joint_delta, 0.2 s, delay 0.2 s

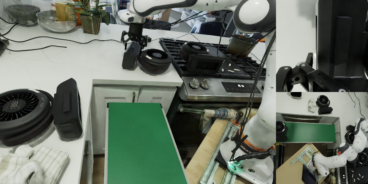R joints -17 35 23 -76 -12 108 -115, 715 -9 100, -2 0 -100, -86 -51 1, 89. Camera 180 637 486, 44 -64 -63, -74 -66 15

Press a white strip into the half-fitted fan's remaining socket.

R503486500541504453509496
